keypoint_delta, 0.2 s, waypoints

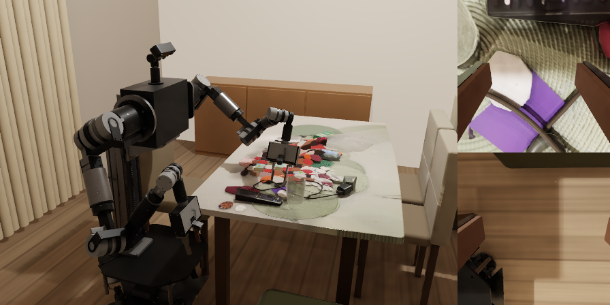R -128 821 1265, 20 98 -5, -35 2 -94, 74. L 232 759 1721, -19 91 -38, -93 -4 37, 53. Camera 839, 0 34 94, 100 0 0

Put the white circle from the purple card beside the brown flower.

L517538493496499501505499498
